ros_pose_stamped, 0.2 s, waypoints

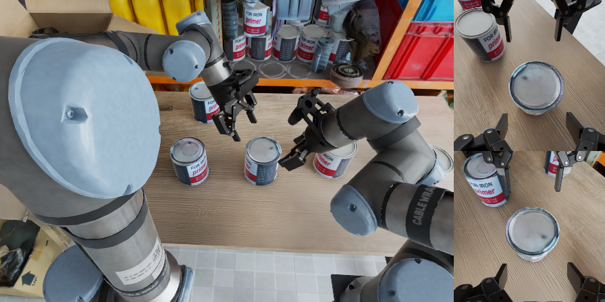R 341 -113 150, 27 42 -87, 84 -54 0, 82. L 412 0 150, -27 -42 -87, -84 54 0, 80. Camera -109 4 754, 60 6 -80, 6 -100 -3
right_pose: {position: {x: 0.3409, y: -0.1126, z: 0.1501}, orientation: {x: -0.848, y: -0.462, z: -0.228, w: 0.125}}
right_gripper: {position: 0.0818}
left_pose: {position: {x: 0.4115, y: 0.0002, z: 0.1505}, orientation: {x: 0.462, y: -0.849, z: 0.123, w: 0.226}}
left_gripper: {position: 0.0802}

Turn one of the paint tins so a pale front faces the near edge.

right_pose: {position: {x: 0.3420, y: -0.1049, z: 0.1274}, orientation: {x: -0.848, y: -0.462, z: -0.227, w: 0.125}}
right_gripper: {position: 0.0756}
left_pose: {position: {x: 0.4109, y: 0.0034, z: 0.1283}, orientation: {x: 0.462, y: -0.848, z: 0.123, w: 0.227}}
left_gripper: {position: 0.0756}
